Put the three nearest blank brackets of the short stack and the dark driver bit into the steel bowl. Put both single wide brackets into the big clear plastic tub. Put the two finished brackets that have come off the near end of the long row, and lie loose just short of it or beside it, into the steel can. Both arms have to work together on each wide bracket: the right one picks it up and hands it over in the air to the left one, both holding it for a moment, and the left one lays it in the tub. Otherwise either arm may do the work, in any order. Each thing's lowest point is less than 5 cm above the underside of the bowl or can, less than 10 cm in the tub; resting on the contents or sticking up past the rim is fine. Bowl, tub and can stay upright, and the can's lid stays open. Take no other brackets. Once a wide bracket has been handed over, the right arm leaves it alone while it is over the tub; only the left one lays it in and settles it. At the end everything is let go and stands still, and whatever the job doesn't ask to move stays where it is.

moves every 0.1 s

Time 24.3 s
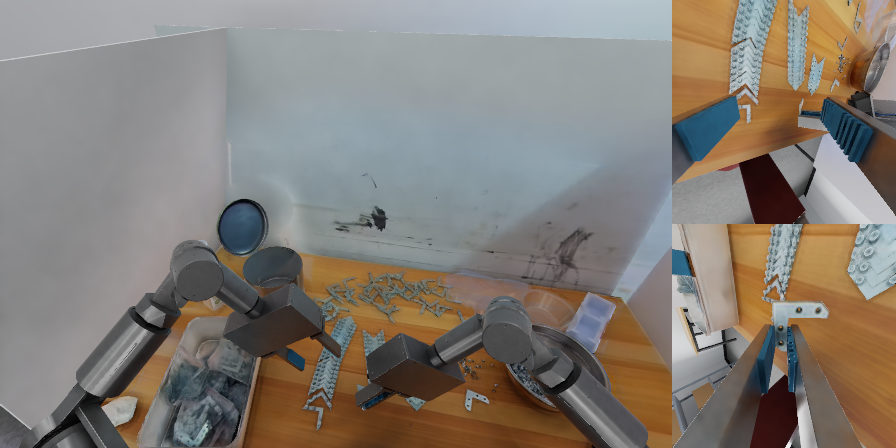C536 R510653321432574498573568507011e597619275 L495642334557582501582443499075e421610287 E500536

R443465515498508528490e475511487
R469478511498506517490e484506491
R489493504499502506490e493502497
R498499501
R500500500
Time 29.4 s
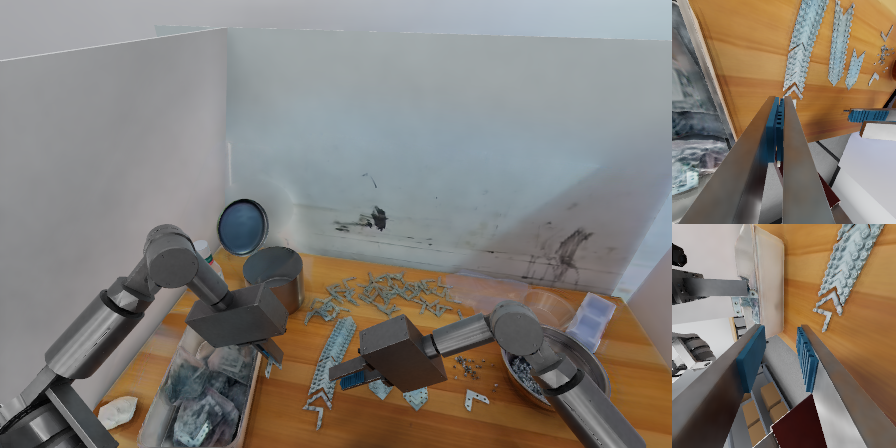C536 R502642324418557500557582500028e594622272 L470643335538592498592462491001e411606291 E500536

L436490500499504513500e491493504
L449491497499503510500e492495503
L469493498500501506500e495497502
L488497500e498499501
hold
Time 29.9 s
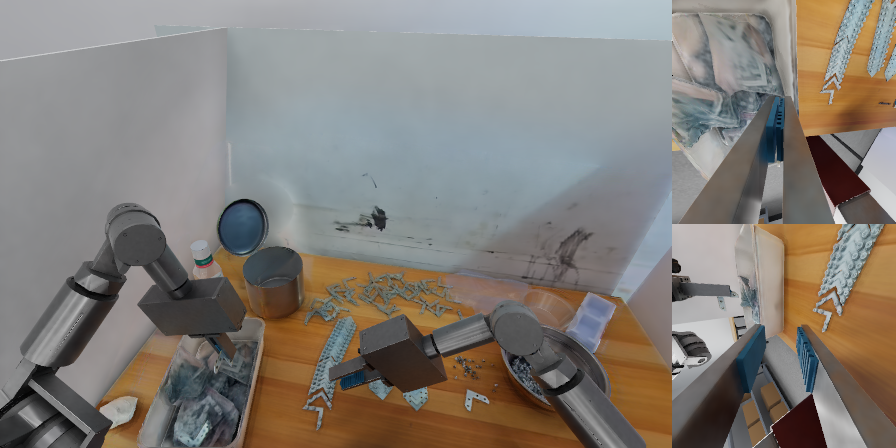C536 R502642324418557500557582500028e594622272 L452640334526596497596474488001e408604292 E500536

hold
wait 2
L497514502e500507495
L490542504e500521483
L487548502e500523480
L493524500e500511490
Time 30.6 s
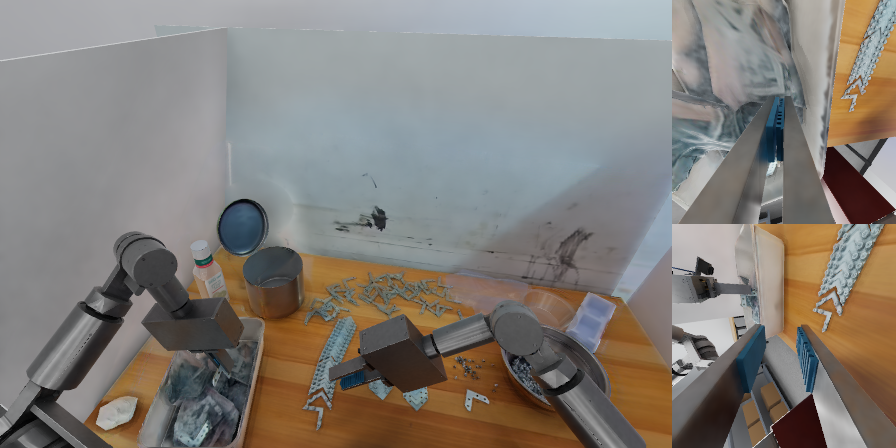C536 R502642324418557500557582500028e594622272 L448653335526597497596474488001e408610287 E500536

L499505500
hold
hold
hold
L500500500500500500528
L500500500500500500528
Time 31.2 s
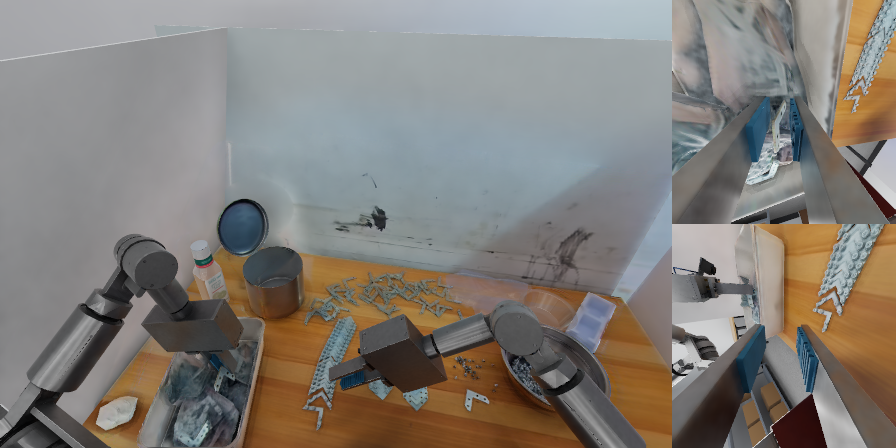C536 R502642324418557500557582500028e594622272 L448654335526597497596474488023e408611287 E500536

L500500500500500500510
hold
hold
hold
L502495500
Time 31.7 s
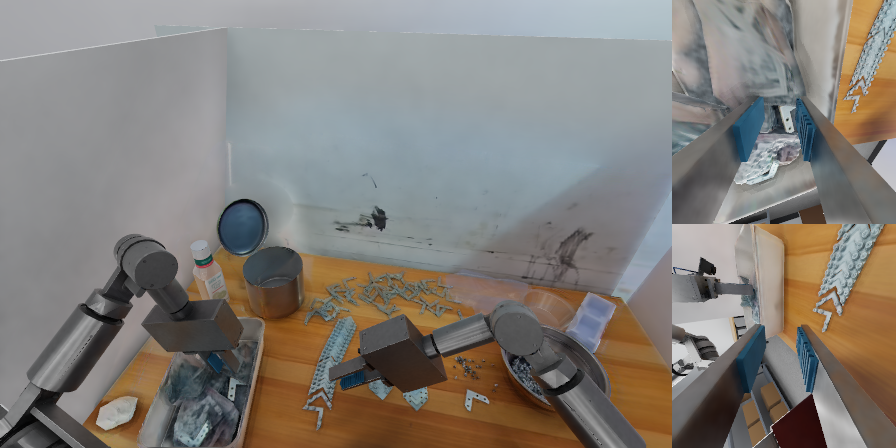C536 R502642324418557500557582500028e594622272 L448654336526597497596474488028e408611287 E500536

L504489499
L505487499
L505487500
L504486500
L503491500
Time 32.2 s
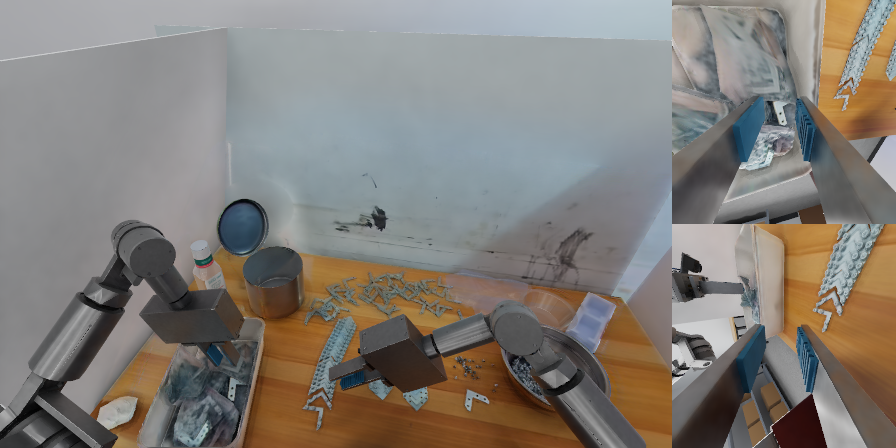C536 R502642324418557500557582500028e594622272 L449647336525597498596475488028e409608289 E500536

L501498500
hold
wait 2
L506500501500500499500e501499501
L523499504501499496500e502499501
L543498505502497491500e503499501
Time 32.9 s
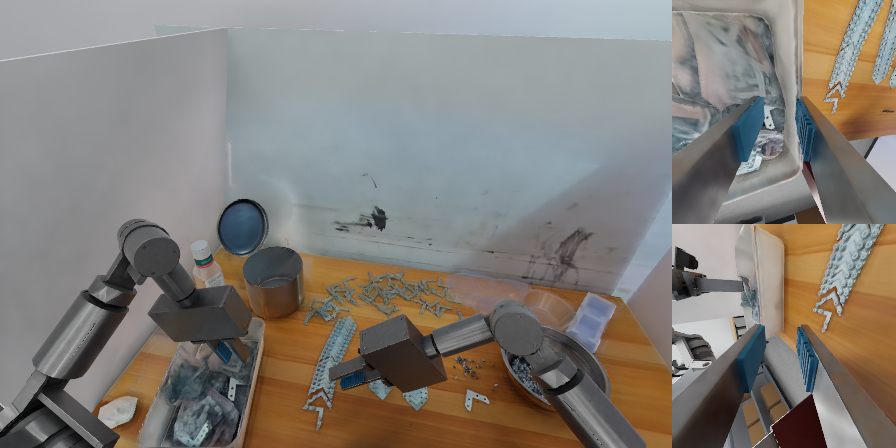C536 R502642324418557500557582500028e594622272 L456646337530595499595470490028e410608290 E500536

L558497503502496487500e503500501
L565495498500496486500e504500501
L566493493498496486500e505499501
L561492490498496486500e504500501
L547493489497497488500e503501500
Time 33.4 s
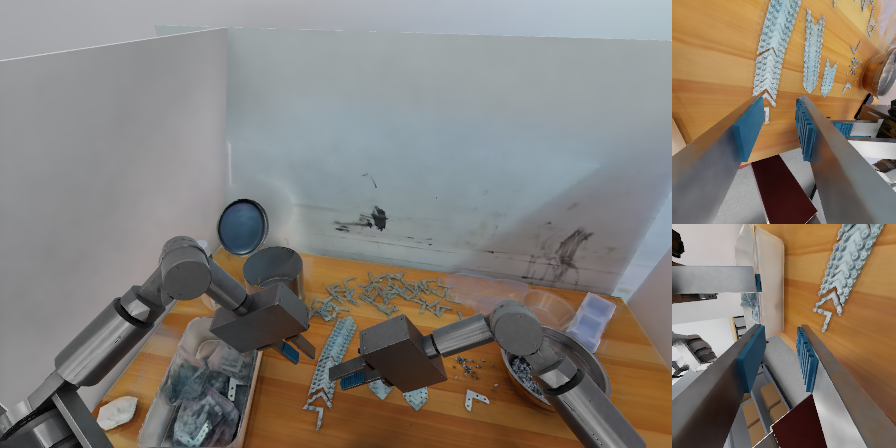C536 R502642324418557500557582500028e594622272 L489643335554584502584447498028e412607290 E500536

L528496493497498493500e502500500
L510498497e501499501
hold
hold
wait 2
R506506499499500496500e502499502
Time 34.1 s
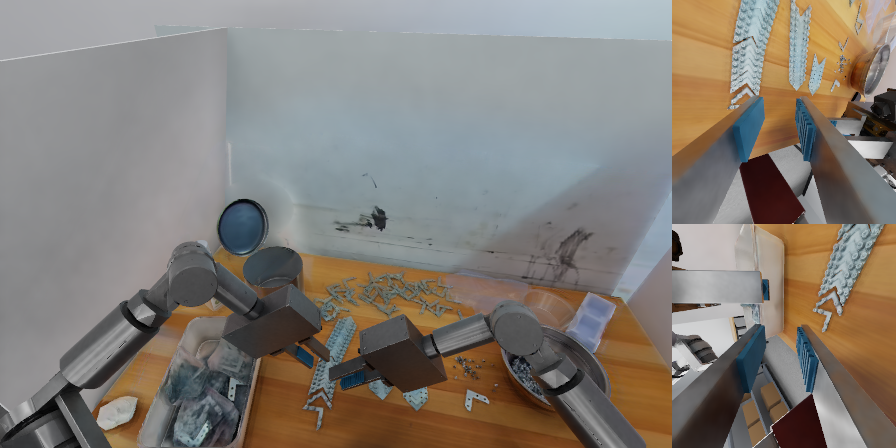C536 R502642324418558500558582500028e595621273 L494642334557582500582443500028e413607290 E500536

R525522498496501486500e508495507
R551539499492504475500e515490511
R577546503491509466500e520486514
R598542506492514460500e522483515
R608529509493518459500e522482515
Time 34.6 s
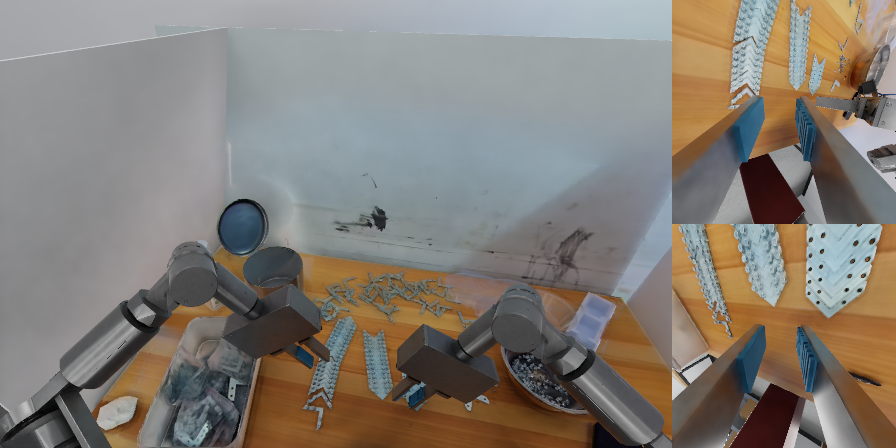C536 R540663325463593498590536477028e603615279 L494642334557582500582443500028e413607290 E500536

R604515509496519462500e519482514
R585503507498517470500e516485510
R552498504499510482500e510491506
R520498502500503494500e504497502
R503499500
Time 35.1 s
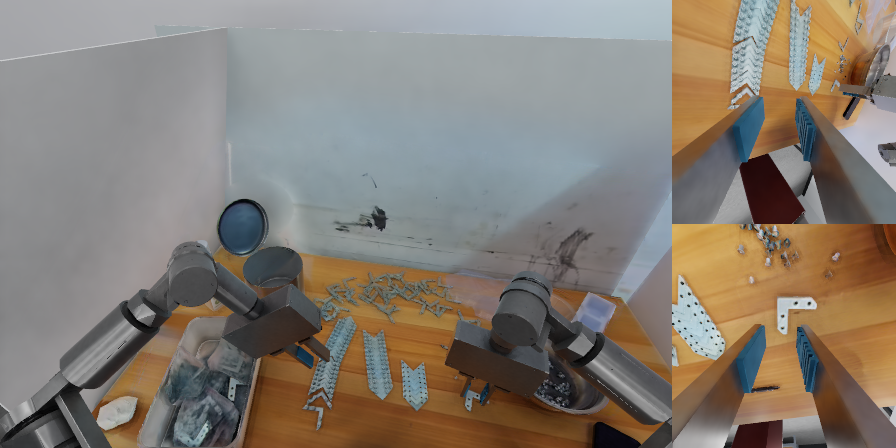C536 R571664328499600500591501458028e610610283 L494642334557582500582443500028e413607290 E500536

hold
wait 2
R500506500
R500512500500501499500
R500513501
R500513500
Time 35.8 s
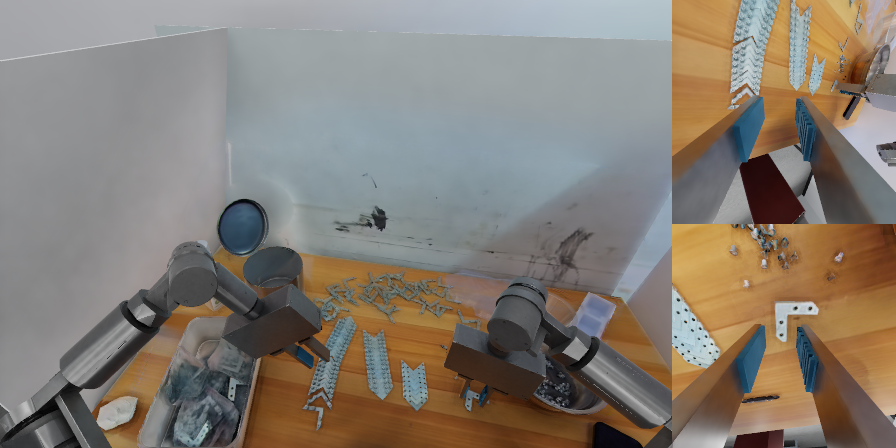C536 R571668328500600500590500457028e609611282 L494642334557582500582443500028e413607290 E500536

R500512500
R500510500
R500509500
R500508500
R500505500
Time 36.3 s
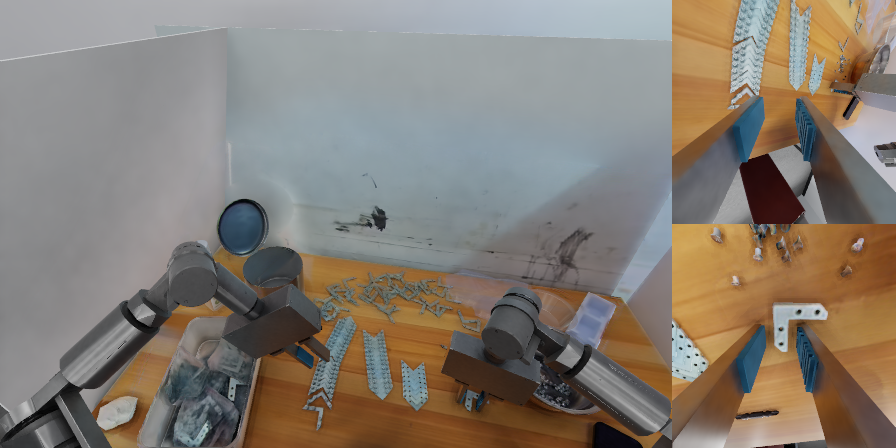C536 R571673329500600500590500457028e609612280 L494642334557582500582443500028e413607290 E500536

R500502500501500500472
R500500500501500500472
R500500500500500500490
R500500500500500500490
R500500500500500500490
R500494500
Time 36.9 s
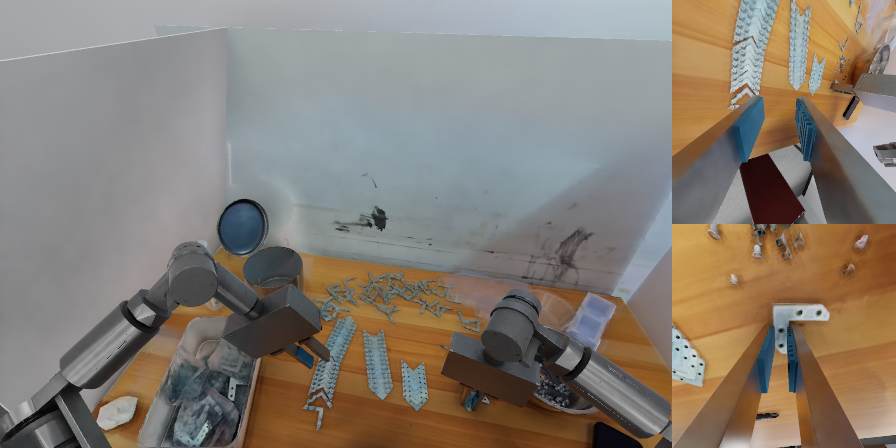C536 R571673328500600501590500457011e609612280 L494642334557582500582443500028e413607290 E500536

R500488500
R500486500
R500486500
R500486500
R500493500
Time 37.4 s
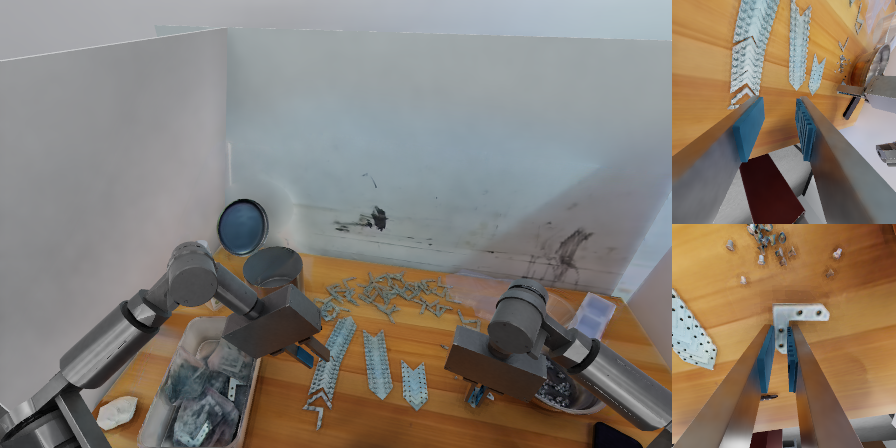C536 R571667328501600500590500457011e609611282 L494642334557582500582443500028e413607290 E500536

hold
hold
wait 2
R493500500500499502490e498501500
R473499500500495509490e491505498
R450498499501490516490e483510495
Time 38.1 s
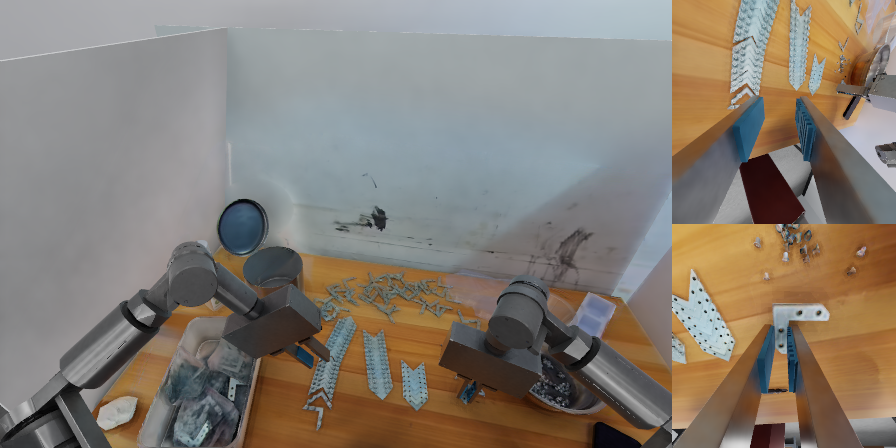C536 R564666329492600501592508462011e607612281 L494642334557582500582443500028e413607290 E500536

R431495498502486522490e475514493
R418489497503485527490e469516490
R412481495504485531490e465516487
R414475494505486532490e463515484
R420471493506489530490e463513483
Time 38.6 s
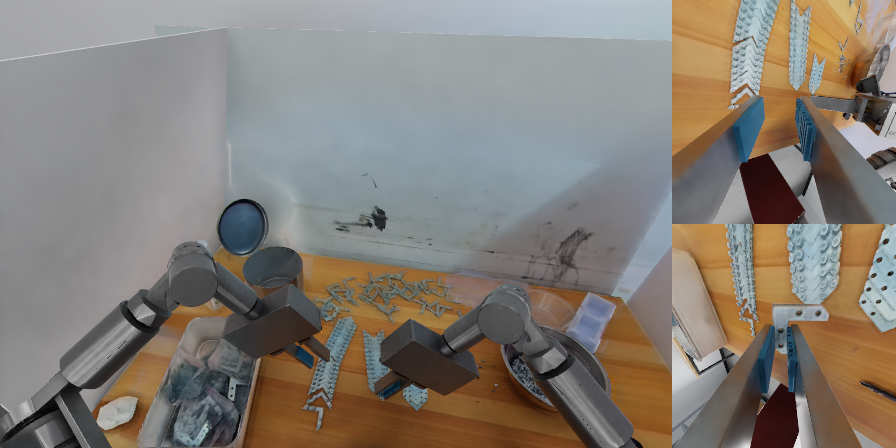C536 R520657326442581500581558491011e590620275 L494642334557582500582443500028e413607290 E500536

R432470494506493527490e467511482
R446472497505496524490e471508484
R462478498504497518490e478505487
R479487498502499510490e487502493
R492495499500500503490e495501497
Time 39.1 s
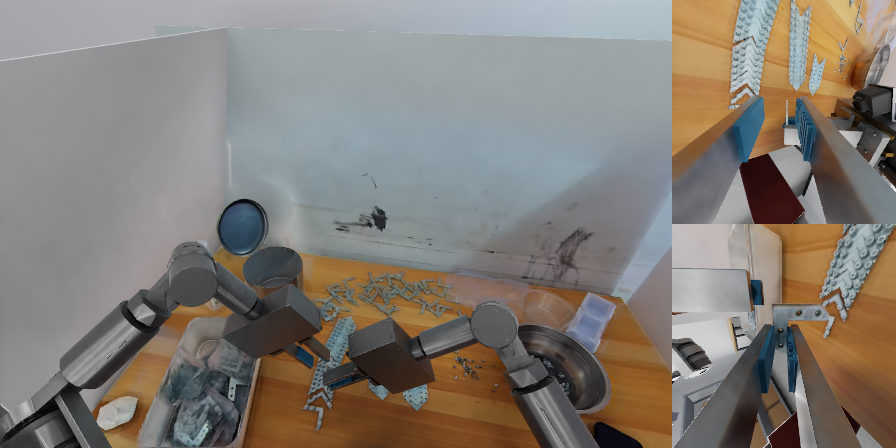C536 R498646325419558500558581501011e578623268 L494642334557582500582443500028e413607290 E500536

hold
hold
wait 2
L504505498
L508509497
L509509497
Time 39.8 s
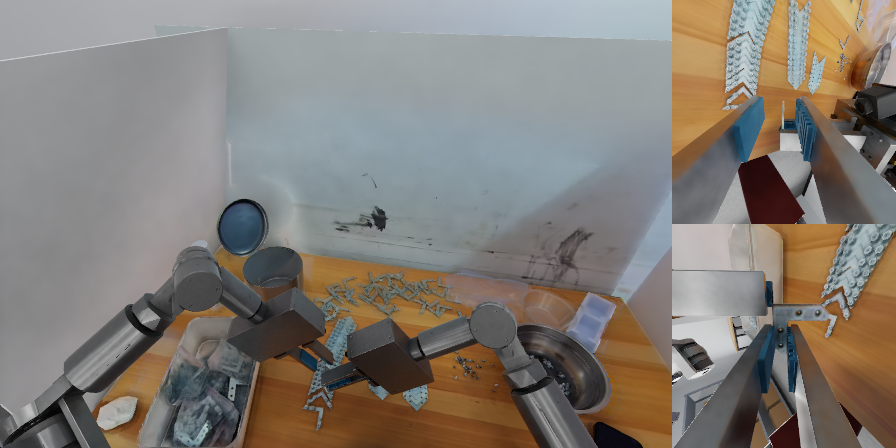C536 R497646324419558499558582501011e578623268 L496644333557582500582443500028e414608290 E500536

Re515500504 L508508497
Re518500505 L507507497
L506506498e497499502
L505506498e496498502
L505505498
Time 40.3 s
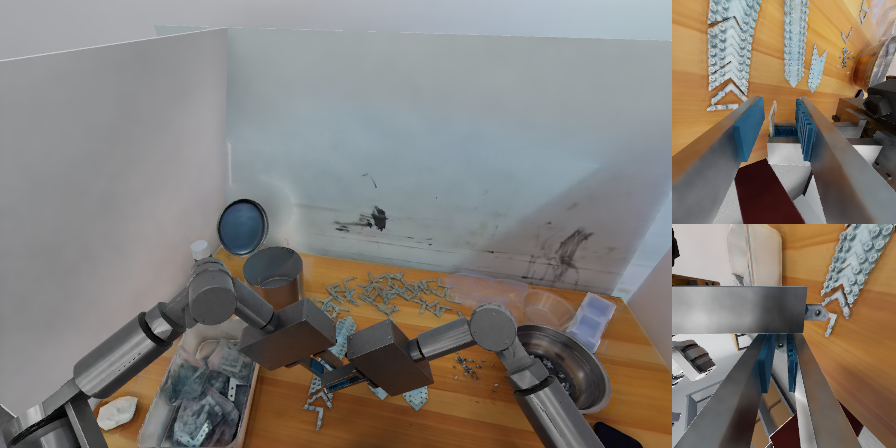C536 R497646324418558499558582499011e581623269 L501648331558582500582442500028e415609289 E500536

Re516499505 L505504499
Re517499505 L503502500
L500501500500501500472
L500500500500501500472
L499500501501500500495
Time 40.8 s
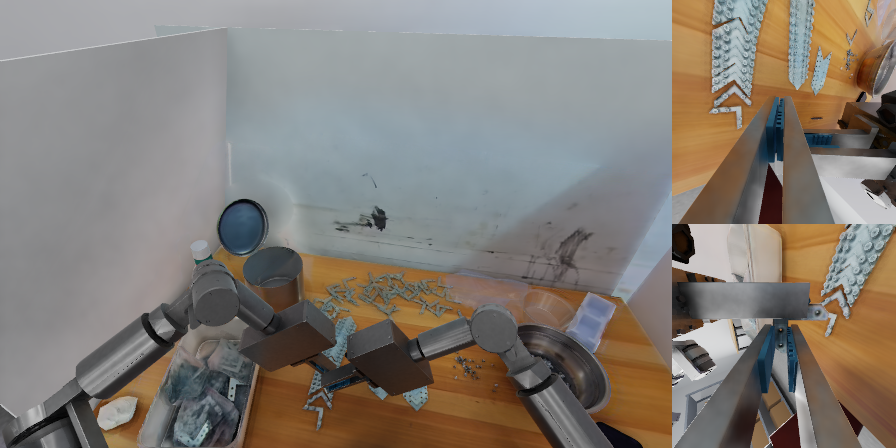C536 R497646324418558499558582500011e584623270 L500649332557582500582443501001e415609289 E500536

hold
hold
hold
hold
hold
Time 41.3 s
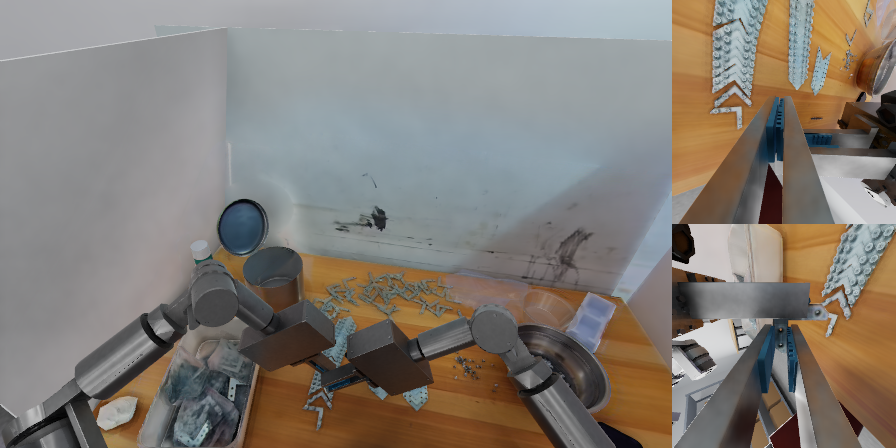C536 R497646324418558499558582500011e585623270 L500649332557582500582443500001e414609289 E500536

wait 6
R500500500500500500518
R500500500500500500518
R500500500501500500507
hold
hold
hold
